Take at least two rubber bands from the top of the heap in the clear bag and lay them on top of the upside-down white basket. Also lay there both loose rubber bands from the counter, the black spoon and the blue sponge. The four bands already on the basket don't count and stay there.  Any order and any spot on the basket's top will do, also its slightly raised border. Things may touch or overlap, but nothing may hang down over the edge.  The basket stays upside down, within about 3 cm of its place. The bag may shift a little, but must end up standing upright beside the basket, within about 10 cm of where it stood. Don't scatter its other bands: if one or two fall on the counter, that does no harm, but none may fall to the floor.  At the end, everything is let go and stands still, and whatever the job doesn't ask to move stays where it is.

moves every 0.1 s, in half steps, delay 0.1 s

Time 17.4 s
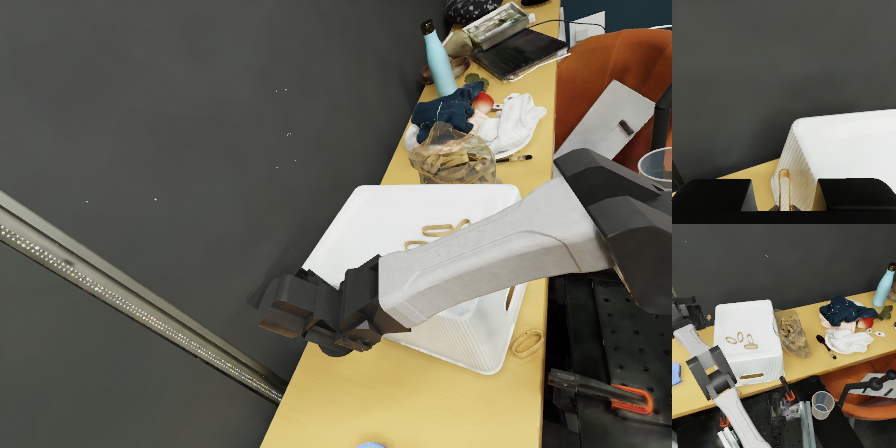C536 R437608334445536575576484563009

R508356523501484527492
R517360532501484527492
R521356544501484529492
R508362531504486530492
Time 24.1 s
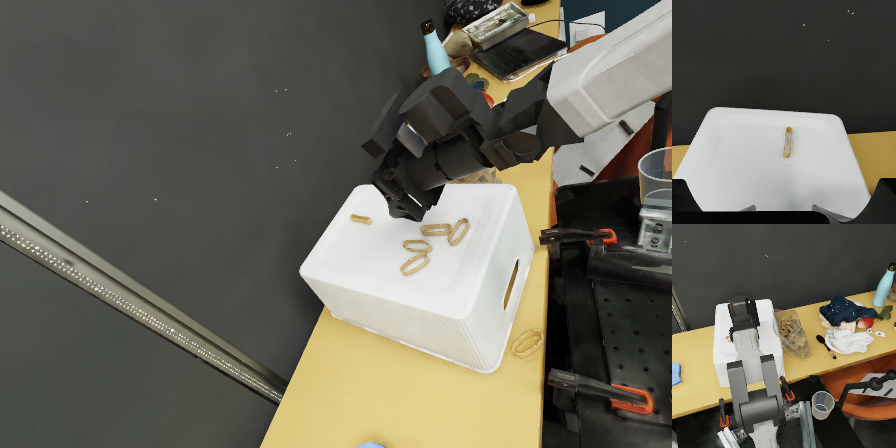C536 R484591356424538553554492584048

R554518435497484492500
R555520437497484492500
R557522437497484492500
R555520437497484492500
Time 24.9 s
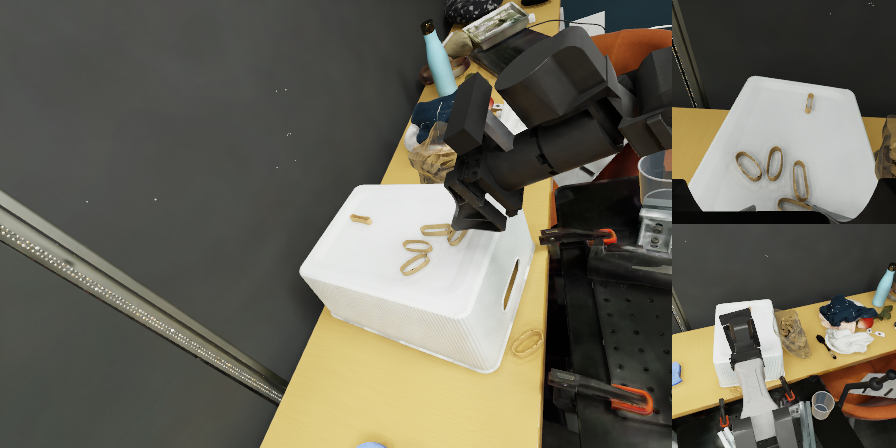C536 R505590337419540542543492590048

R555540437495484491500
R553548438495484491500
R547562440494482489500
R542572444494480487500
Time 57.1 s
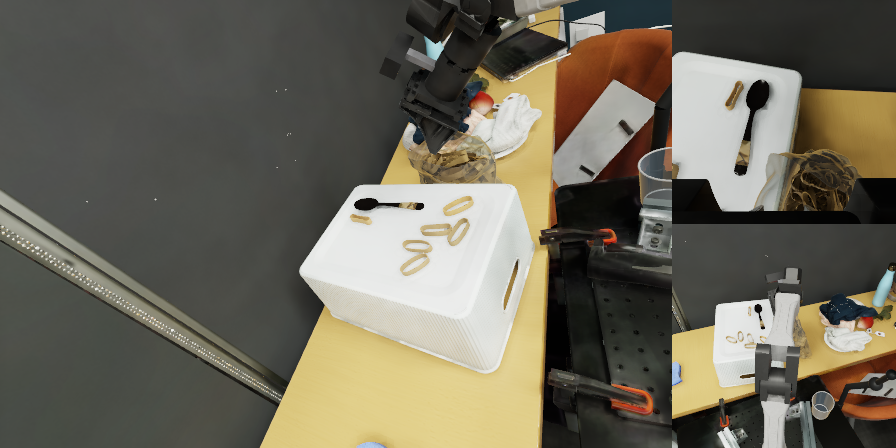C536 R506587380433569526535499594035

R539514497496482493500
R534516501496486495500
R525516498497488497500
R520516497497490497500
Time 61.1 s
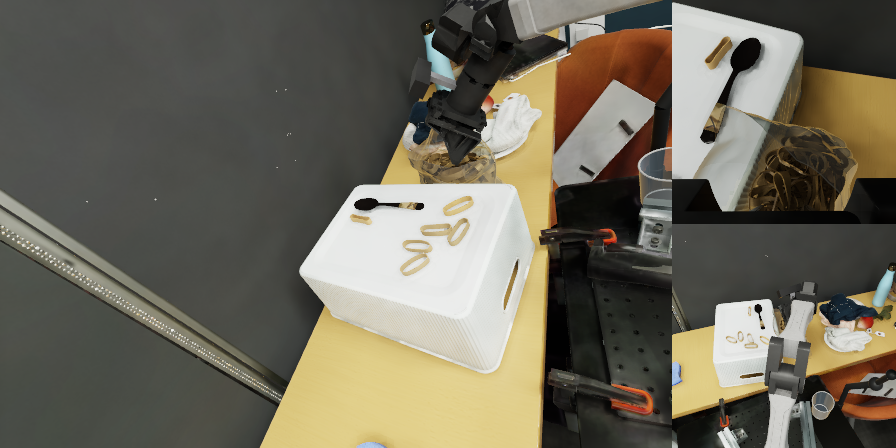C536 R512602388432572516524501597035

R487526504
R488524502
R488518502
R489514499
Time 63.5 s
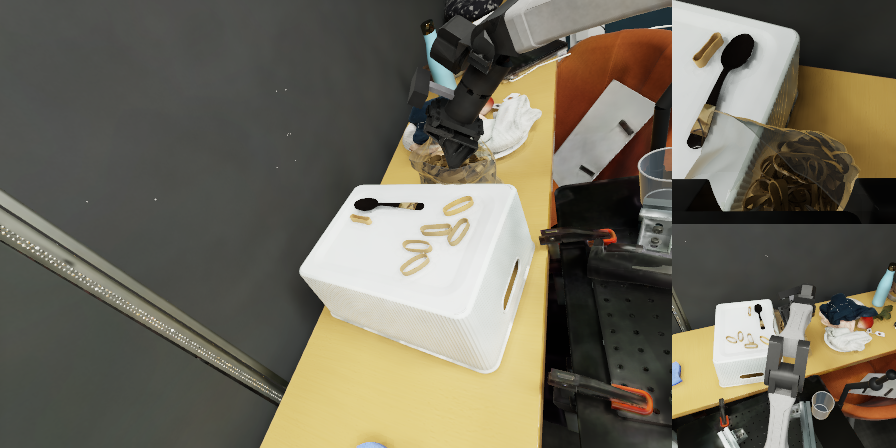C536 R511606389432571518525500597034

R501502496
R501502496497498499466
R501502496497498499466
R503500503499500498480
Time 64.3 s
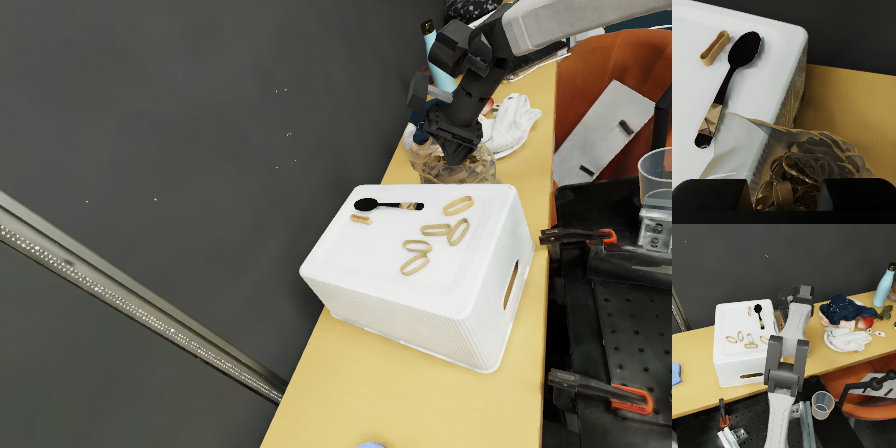C536 R510607388432572515524502597012

R504496507
R502496506
R502496506
R502496506
R502496506
R502496506
R502496506
R501496504
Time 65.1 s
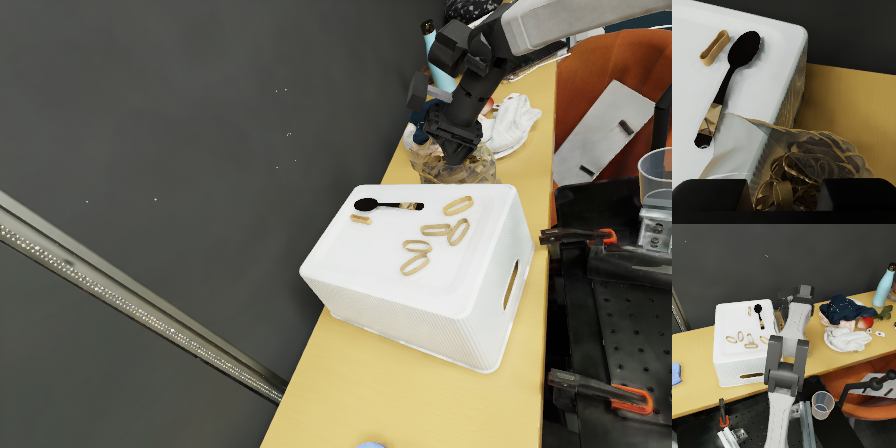C536 R510607388432572515524502597012

R501496504
R499496504
R499496504
R499496504
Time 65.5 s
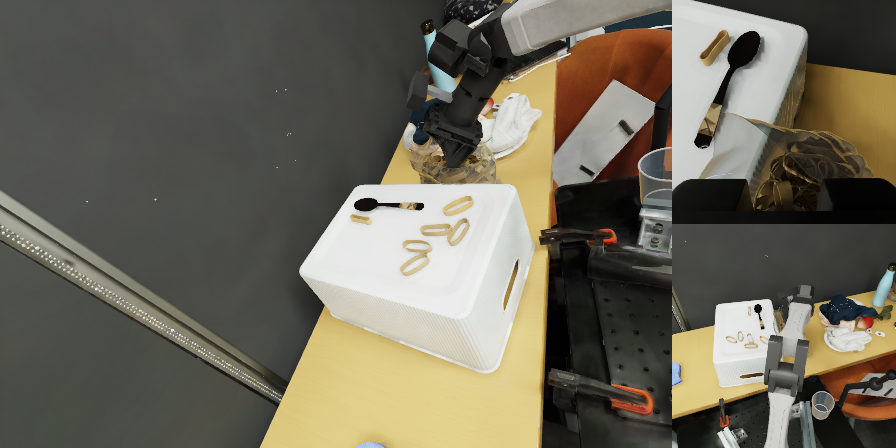C536 R510607388432572515524502597012

R499496503
R499498503
hold
R499498503
R499498503
R499498503
hold
R504476499
R509454495
R514430485
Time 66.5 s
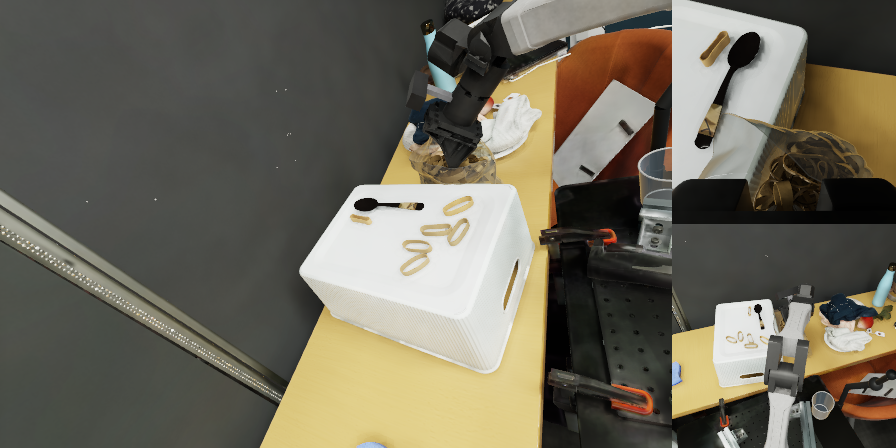C536 R510606388433572515524502597012

R518416473
R508410455499502503490
R501402441499506503490
R478402434499510504490
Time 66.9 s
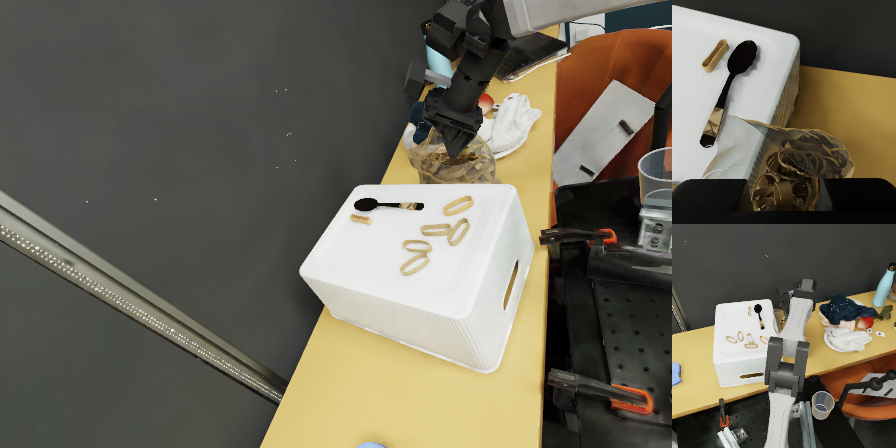C536 R512600388435574517526501597012

R453400429502514506490
R428414429503516508490
R423434433500518506490
R426450442498520507490
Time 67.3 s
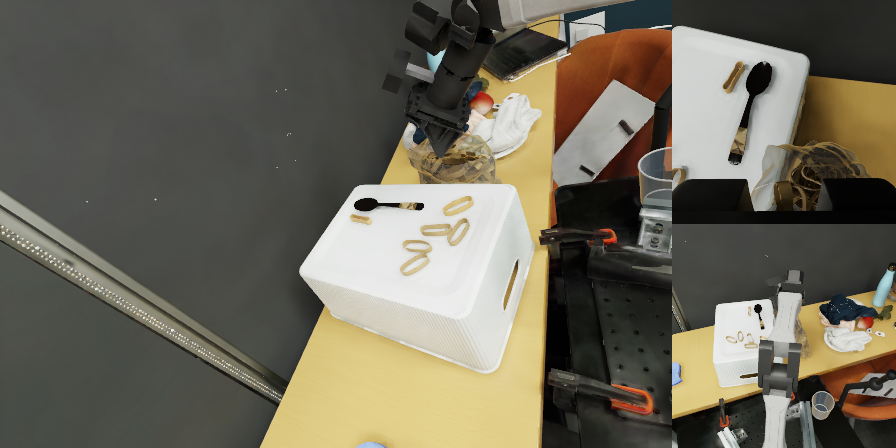C536 R505592381436574522531499595012

R428464455498522507490
R429486463496522506490
R423506465495520504490
R421520465495518504490
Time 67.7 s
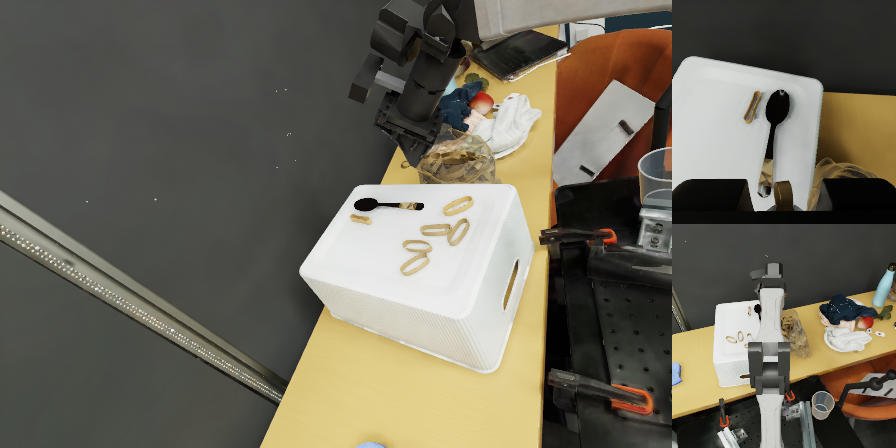C536 R493588375437573528538498592012

R420520463495516504490
R425522466498514507490
R429522471499512509490
R451512479499510509490
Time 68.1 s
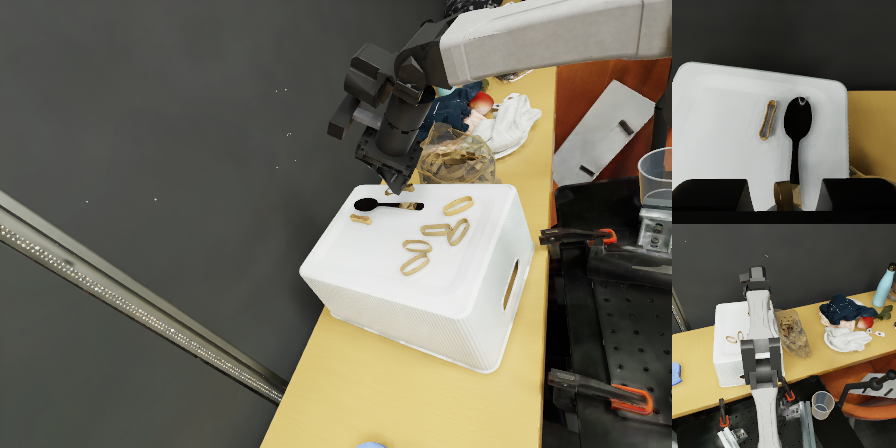C536 R482595370440574531544498590012

R461520484498508507490
R470526485498506507490
R472530484498502507490
R472530480496500506490
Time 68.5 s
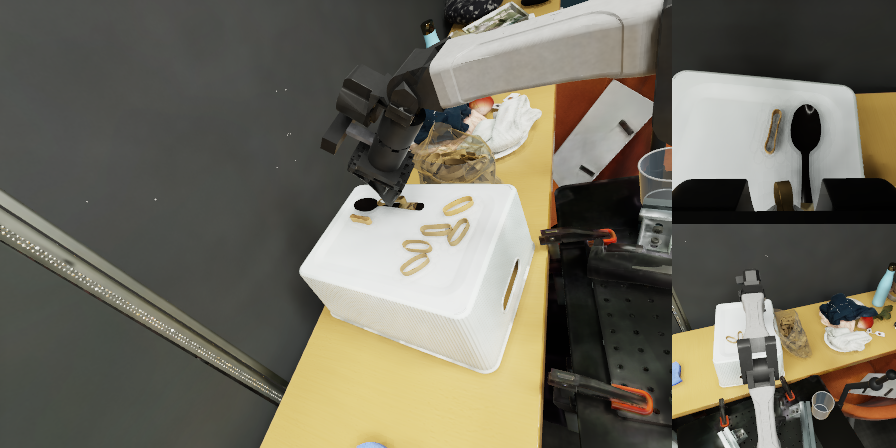C536 R478599370441573534548497588012

R472518480496498508490
R473510482498498507490
R479514482498498507490
R480516479496498506490
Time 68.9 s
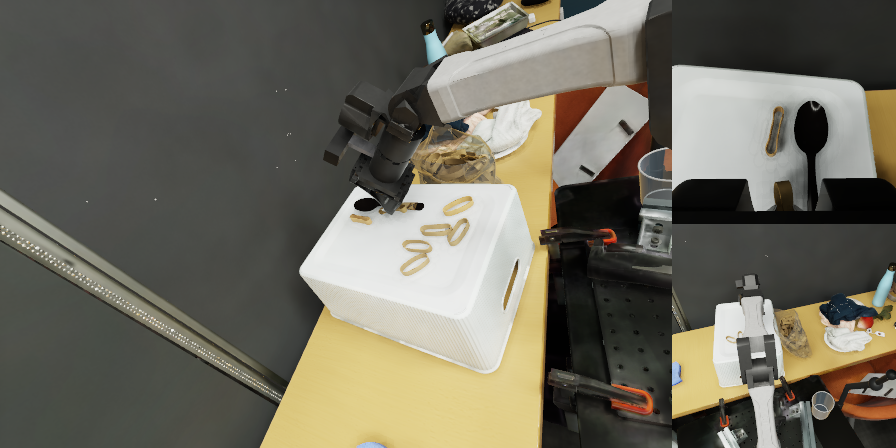C536 R476603370441573535548497588012

R482518479495498504490
R480510479496498506490
R480506479497498505490
R484506478496498506490
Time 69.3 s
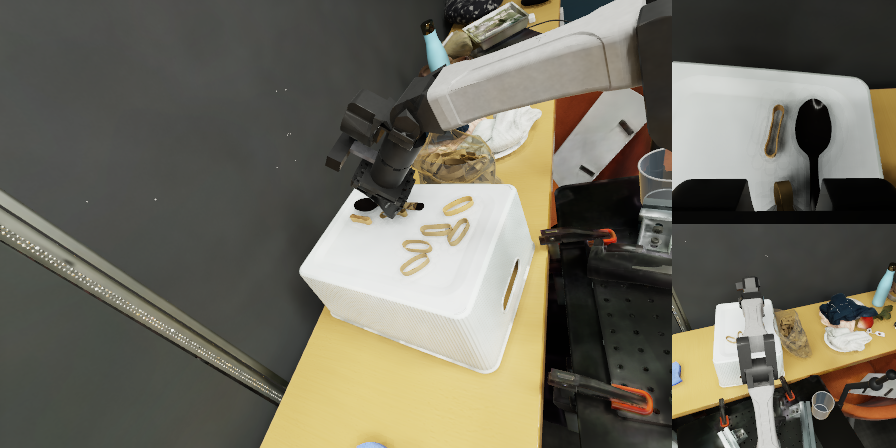C536 R475606370441573535548497587012

R486504477495498504490
R488502477495498504490
R488498477495498504490
R488500477495498504490
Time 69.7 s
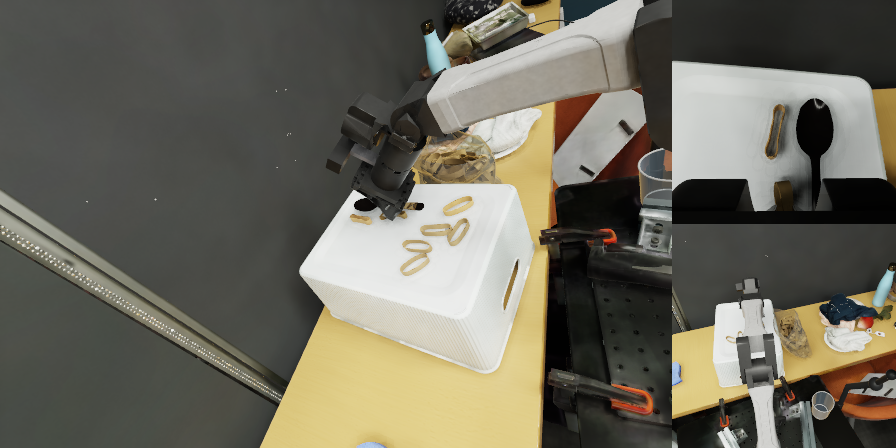C536 R475607370441573535549498587012

R489498480495496504490
R492498484
R492498484
R495498485
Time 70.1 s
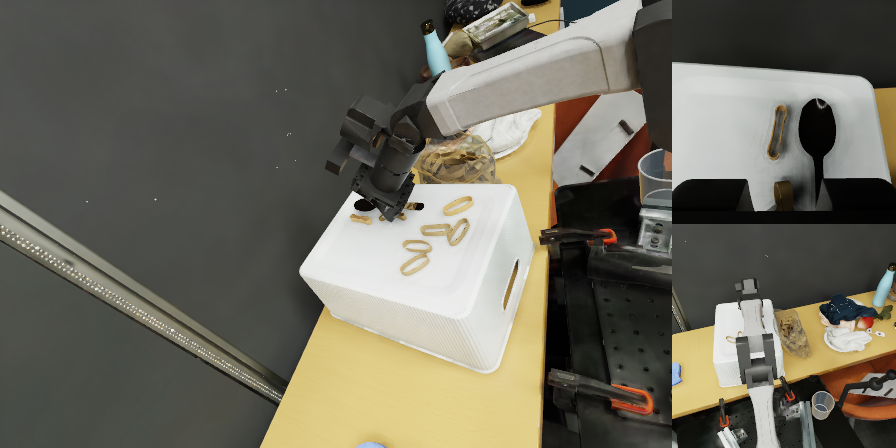C536 R474607370441572535549498587012

R495496485
R495496485
R495496485
R496496487
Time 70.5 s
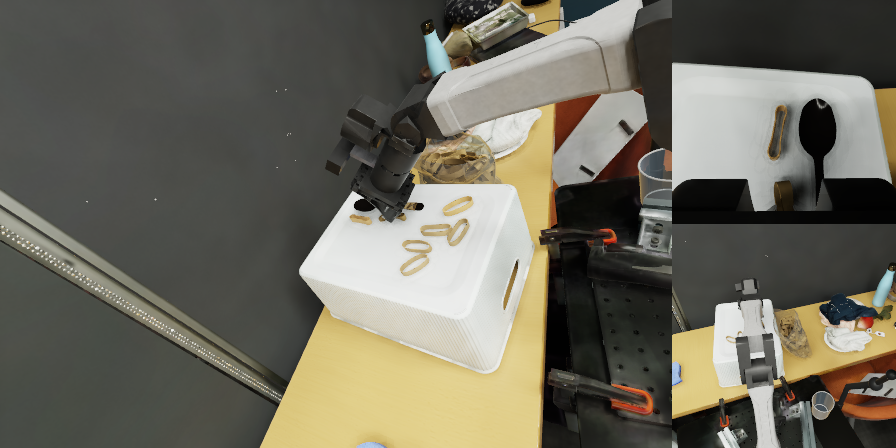C536 R474607369440572535549498587012

R498498488
R499498492
R506498500
R511498507
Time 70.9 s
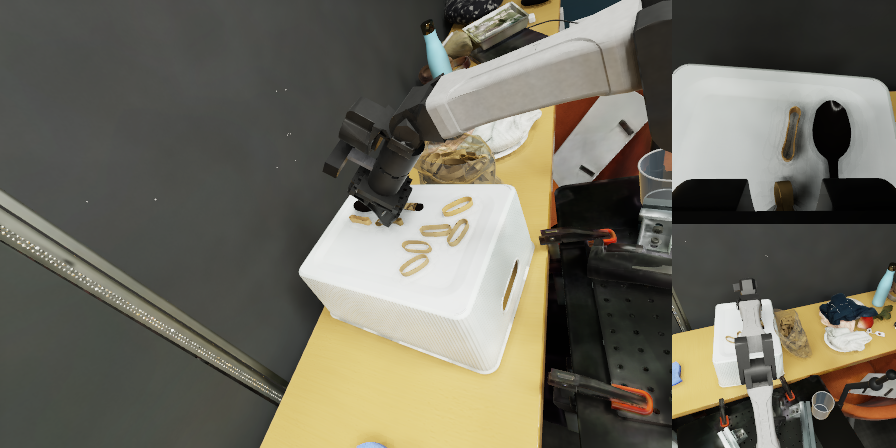C536 R472607367438572532546501589011

R512498511503504497490
R512498511503504497490
R511498509503504497523
R509498509503504497523
R509498509503504497522
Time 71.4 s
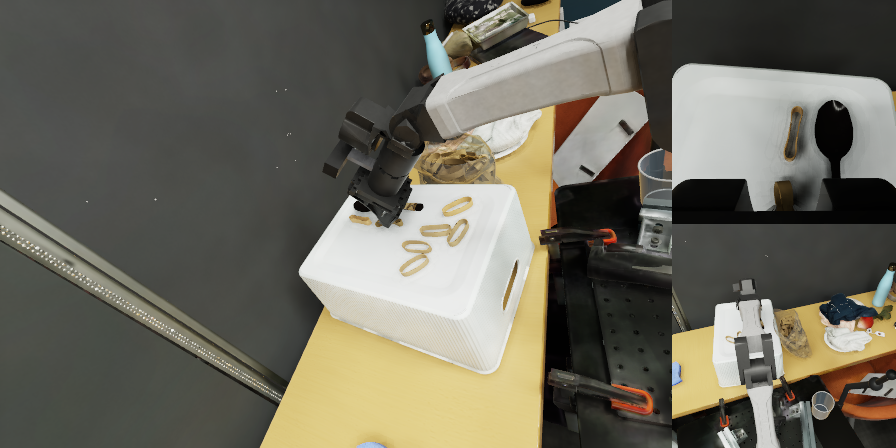C536 R472607366438572531546502589023

R509496514504504499500
R507496515504504499500
R506496511
R503496508
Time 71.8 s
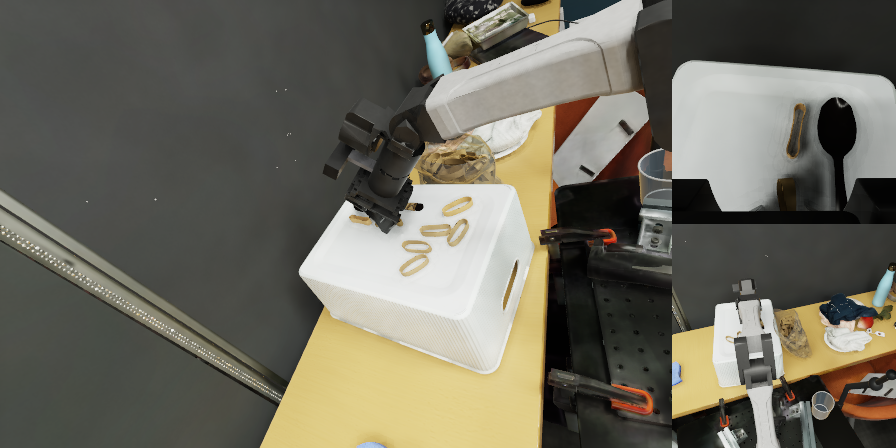C536 R472607366438572531546502589035

R506474506
R508454506
R513430506
R509408509504498505500
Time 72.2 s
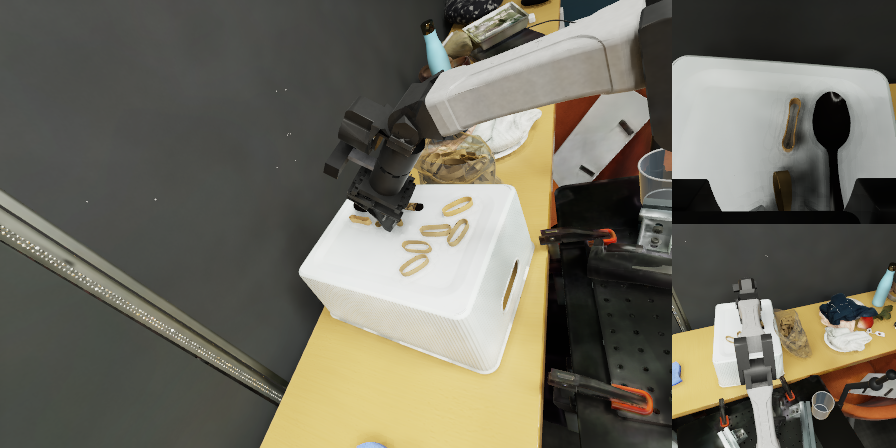C536 R474606366441574532547500588035

R520410516502496506500
R534426520501492502500
R551454525497488499500
R559472527495484497500
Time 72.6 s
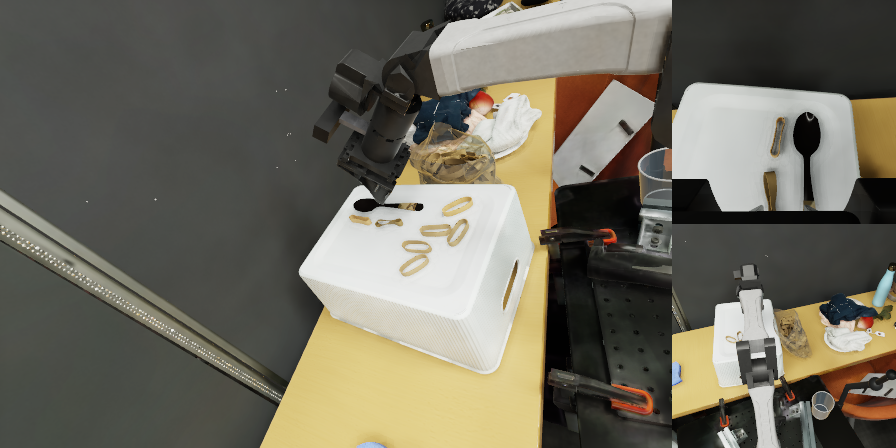C536 R478591369440572535548498588035

R564482527496482499500
R561478526497480503500
R558474523500480506500
R554476524501480508500
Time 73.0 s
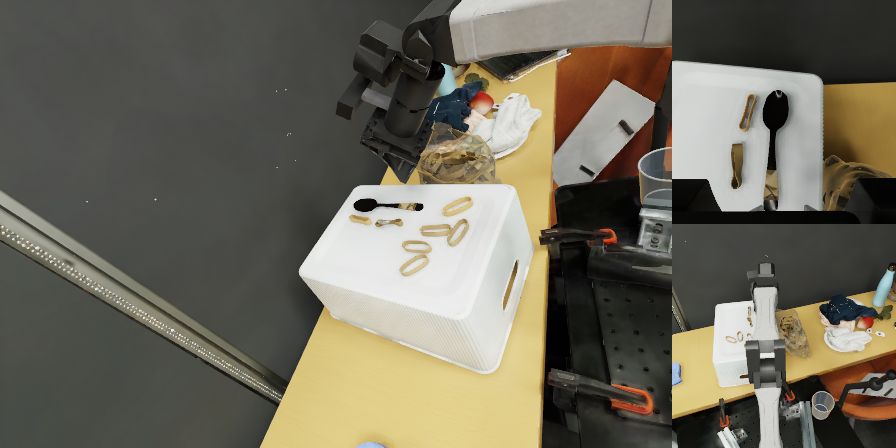C536 R491590375442576531546499589035

R551486525501480508500
R548494530501480508500
R525494519501482508500
R519498519503484509500
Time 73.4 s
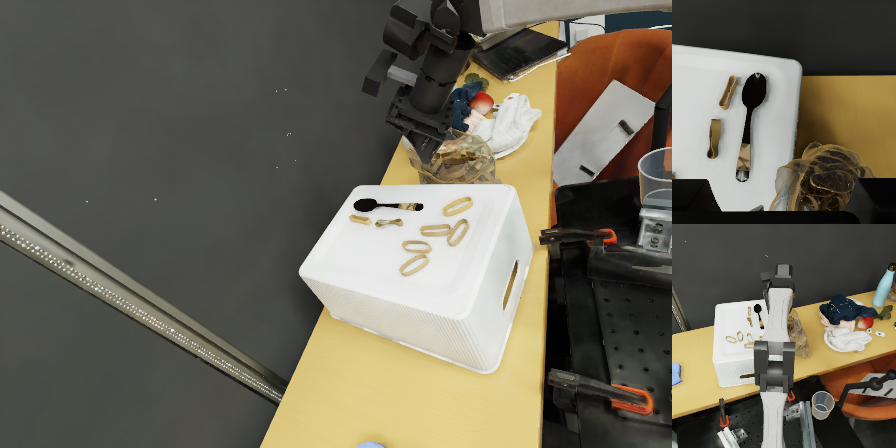C536 R503590381441576527542500591035

R515498518503486509500
R513500519503486509500
R501490521506488511500
R496492525506490513500
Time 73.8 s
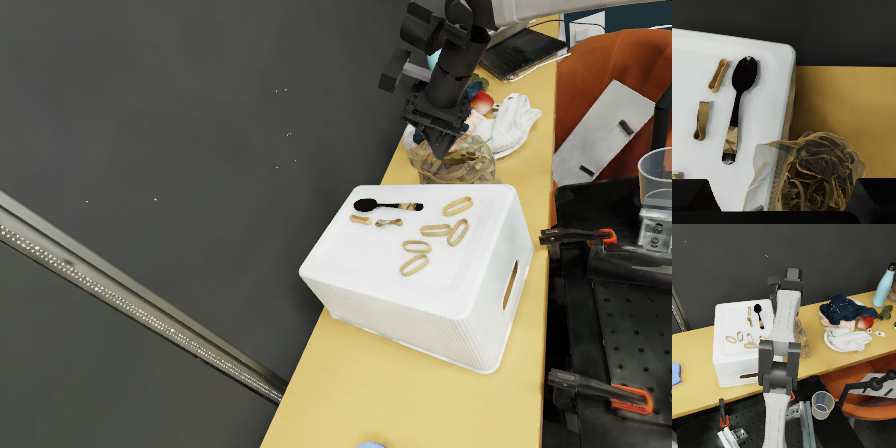C536 R508592383441577524540501592035

R487496523506490513500
R482500521504490511500
R482502523504492511500
R481506525504492511500
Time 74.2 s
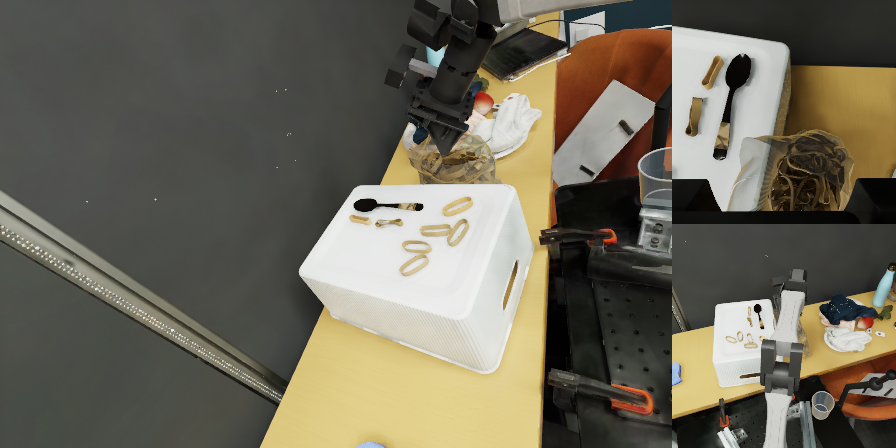C536 R510593385440577524538501592035

R480510528504494511500
R479514530503494509500
R477516527503494509500
R478518522503494508500
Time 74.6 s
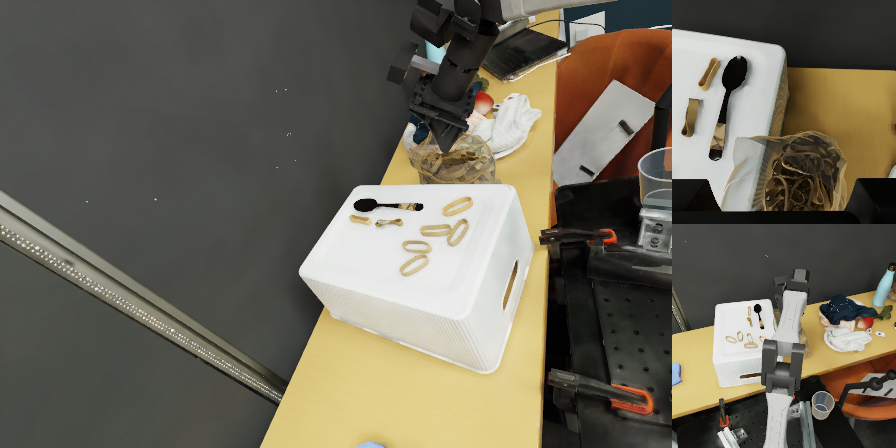C536 R511592387440576525538500592035

R475514521503494508500
R477514518503494508500
R477514518503494508500
R477514518503494508500
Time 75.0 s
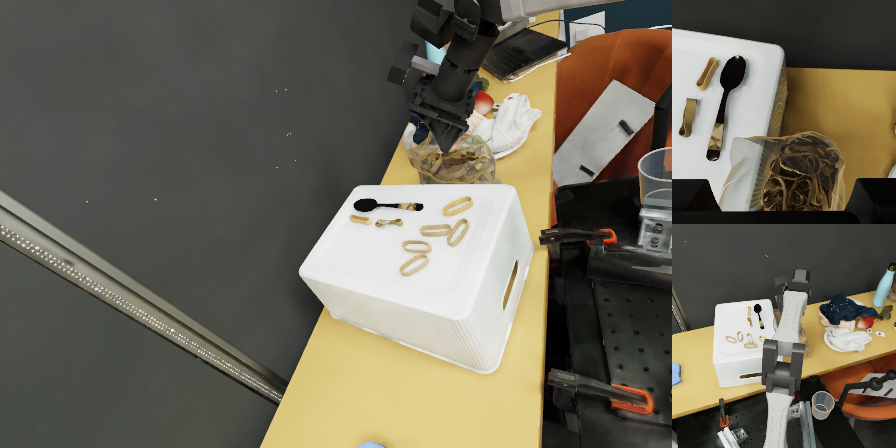C536 R510593387439575525538500592035

R480514515500494506500
R487506511500496506500
R494496506
R497486503
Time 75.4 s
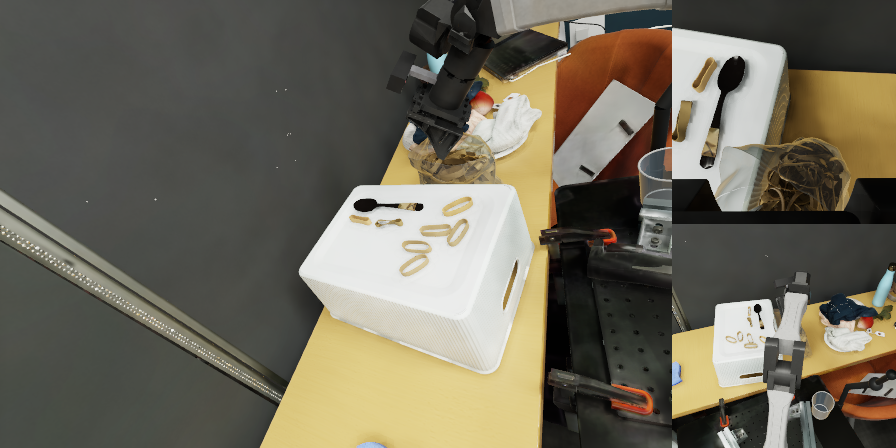C536 R508596389437575523536502593035

R498486501
R499490498
R501490497
R501490497
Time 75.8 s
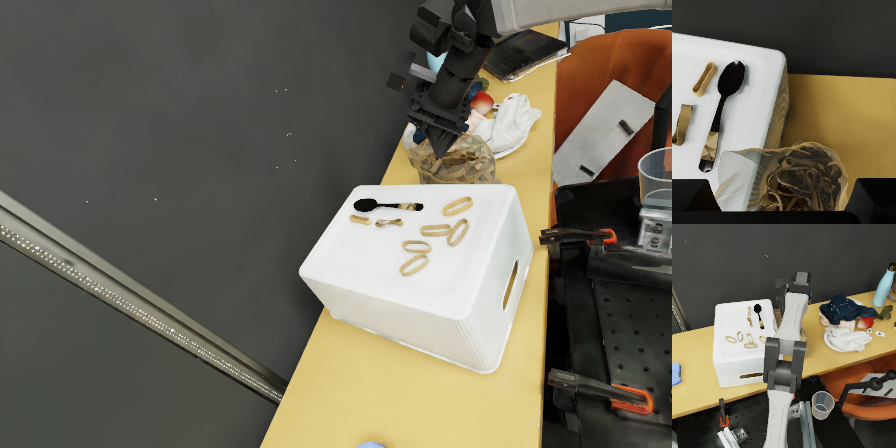C536 R507596390436573523535502593035

R501492497
R501492497
R503494497
R503494497
R503494497
R503494497
R503494497
R501494497
R501496497
hold
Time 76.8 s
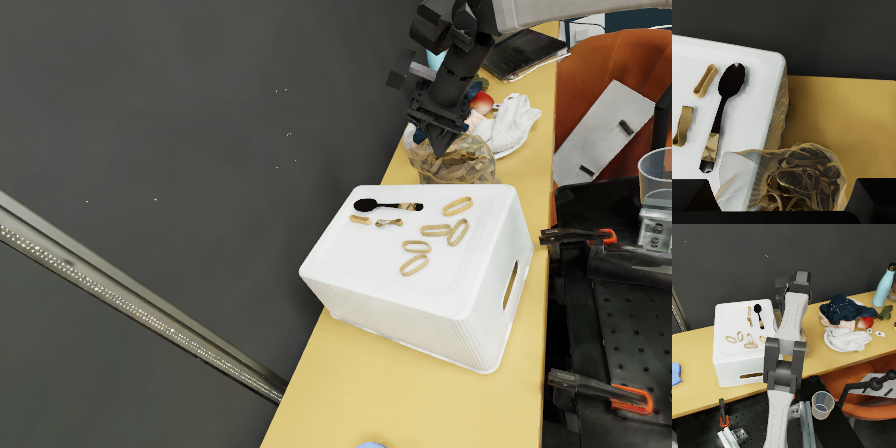C536 R507595390436573523535501593035

hold
hold
hold
R490516514500500500528
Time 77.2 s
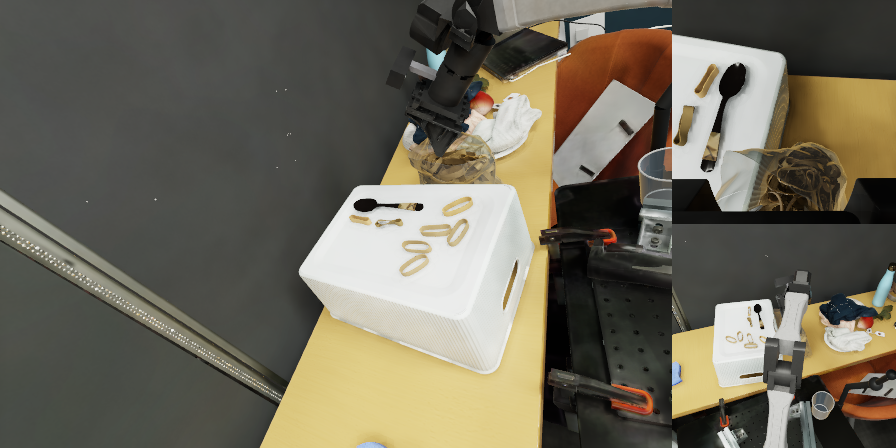C536 R508595389436573523535501593035

R481528525502500499528
R479532526499500498516
R478558528
R479580526494500494500
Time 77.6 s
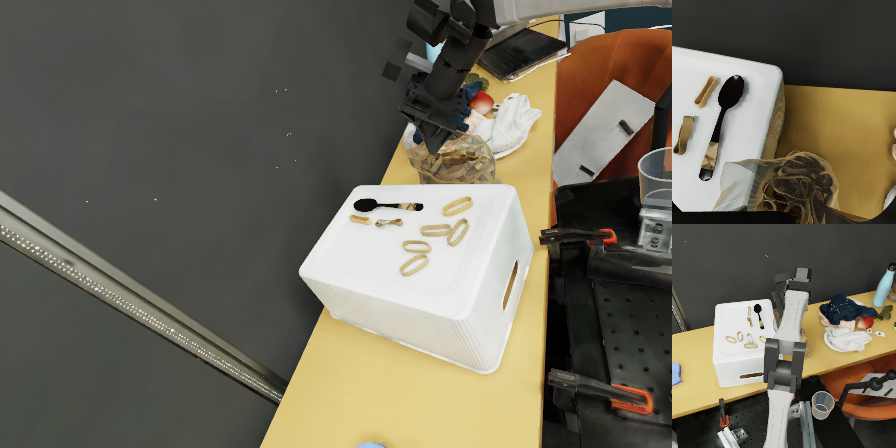C536 R506591392434570526535499593063

R484586520491502492500
R484578522494502494500
R485564520496502495500
R487560517
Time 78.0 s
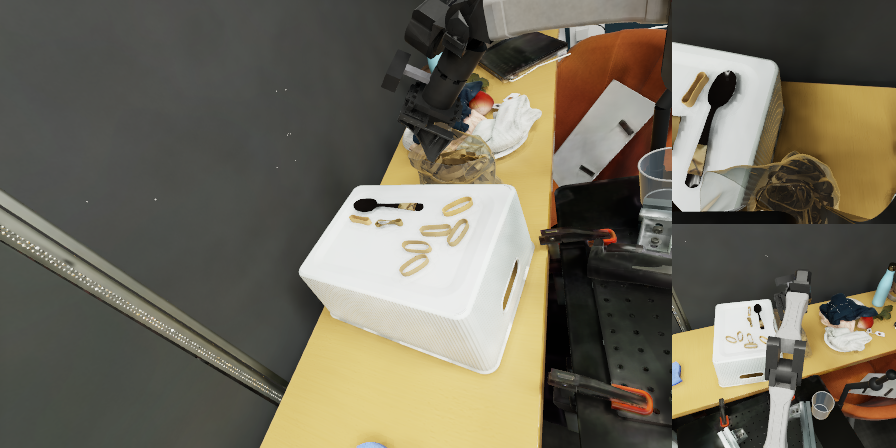C536 R505597394435572525536500593063

R487560517
R486564515
R485572513494500496500
R487578513494500494500
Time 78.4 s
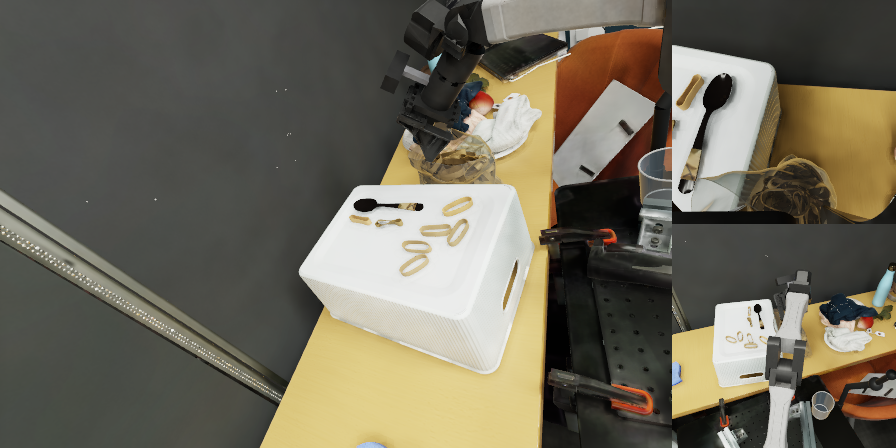C536 R504597395434571526536499593063

R489576510492500494500
R492572507491500492500
R493566504492500494500
R493566504492500494500
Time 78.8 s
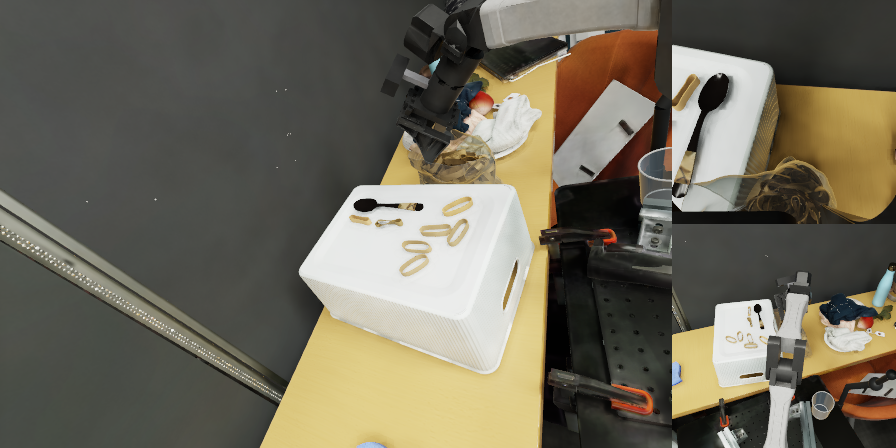C536 R503598396434571526536498593063

R493566504492500494500
R492566503492500494500
R494562502491500492500
R497552497491500492500
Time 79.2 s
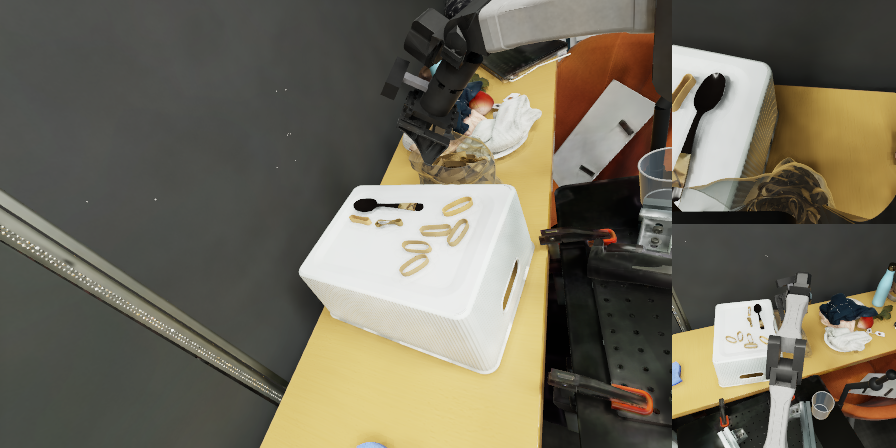C536 R502600397434570527536498593063

R502544493491500492500
R504534488491500492500
R506528485491500492500
R506506487494500496500
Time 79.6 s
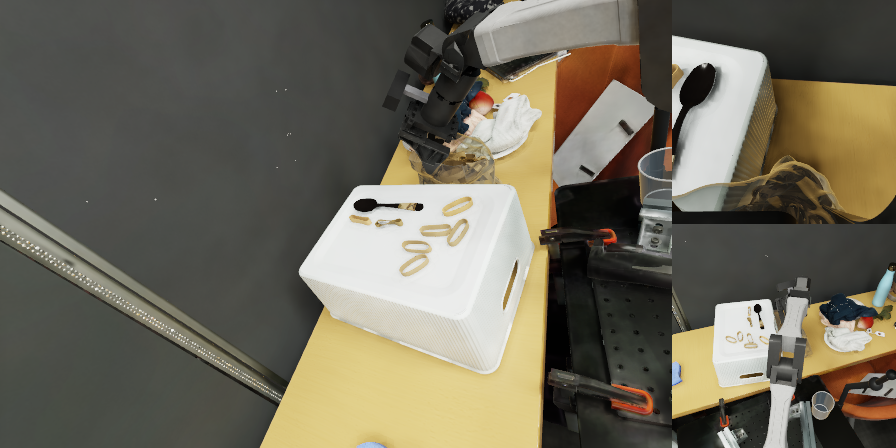C536 R502606398435572526536499593063

R506492487
R507492489
R507492489
R505492490
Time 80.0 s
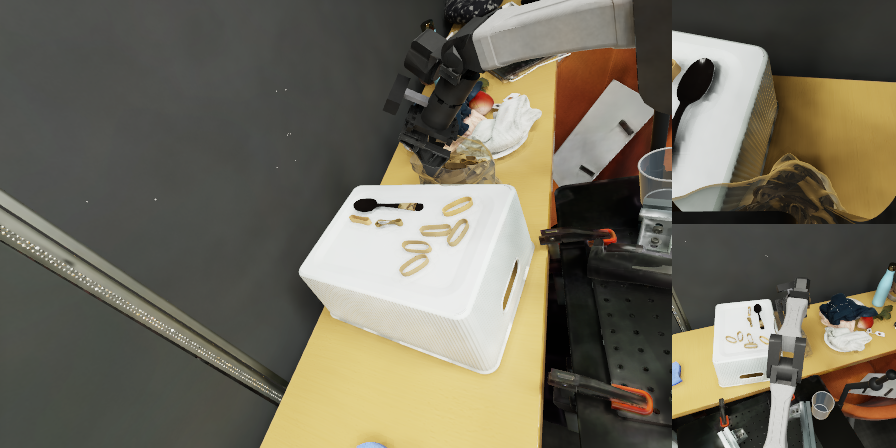C536 R502607398436573525536499593063

R506492492
R506492494
R505492496
R504492499
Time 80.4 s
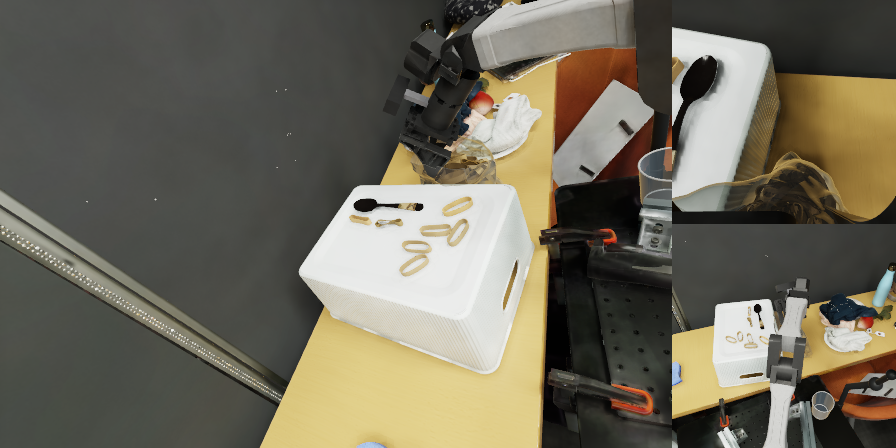C536 R502607397437574524536500593063

R502492499
R503492501
R501492502
R501492502
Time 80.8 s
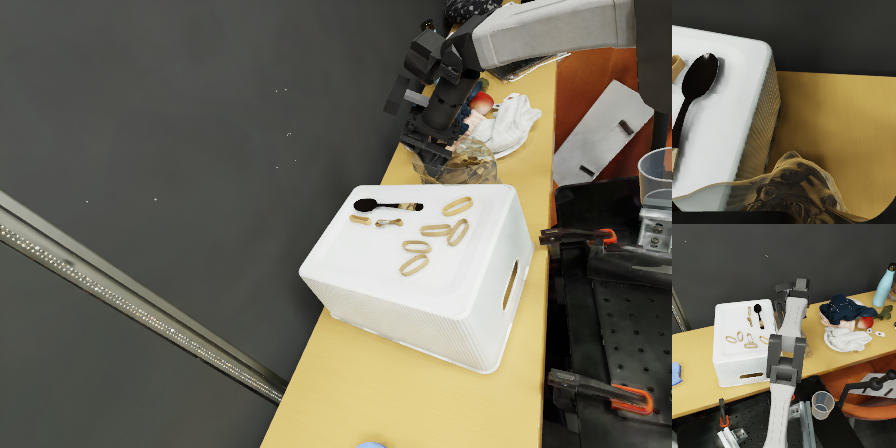C536 R502607396437574523536501593063

R499494503
R499494503
R499496504
R499496504
R499496503
R499498503
R499498503
R499498503
R499500503
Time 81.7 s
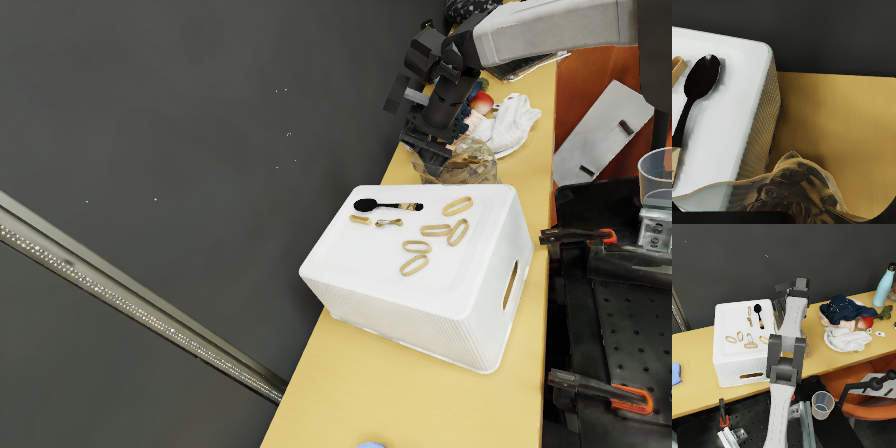C536 R502607396437574524536501593063

hold
hold
hold
hold
R499500503501500502460
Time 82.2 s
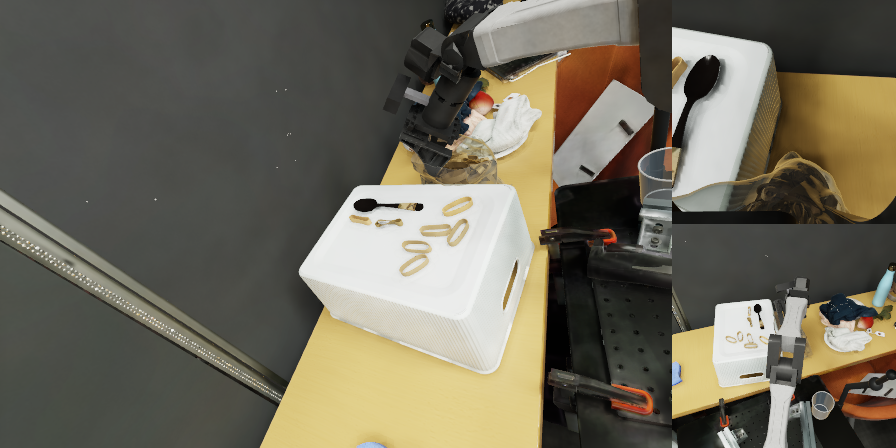C536 R502607396437574524536501593063

R499500503501500502460
R496496506503498501460
R496492506505498503460
R496492506505498503460
